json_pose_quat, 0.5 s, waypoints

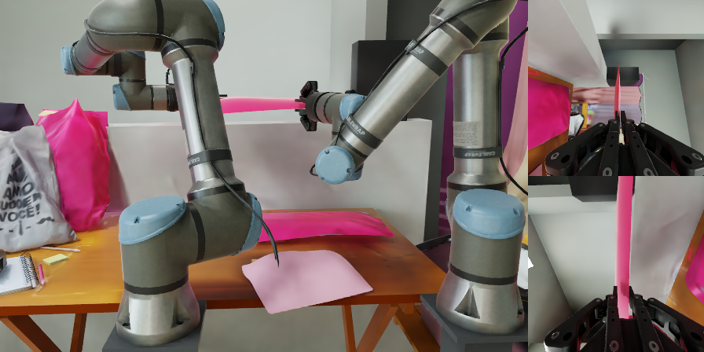R 483 -17 399, 96 29 0, 0 0 -100, 22. L 619 206 420, 31 -95 0, 1 0 100, 5. Camera -734 139 447, 98 -4 -20, -4 -100 -1
{"right": {"position": [0.483, -0.017, 0.399], "rotation": [0.568, -0.566, 0.423, -0.422], "gripper": 0.022}, "left": {"position": [0.619, 0.206, 0.420], "rotation": [0.698, 0.699, 0.114, 0.109], "gripper": 0.005}}

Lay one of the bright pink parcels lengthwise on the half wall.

{"right": {"position": [0.485, -0.017, 0.399], "rotation": [0.568, -0.566, 0.423, -0.423], "gripper": 0.000}, "left": {"position": [0.619, 0.207, 0.420], "rotation": [0.698, 0.698, 0.113, 0.109], "gripper": 0.000}}
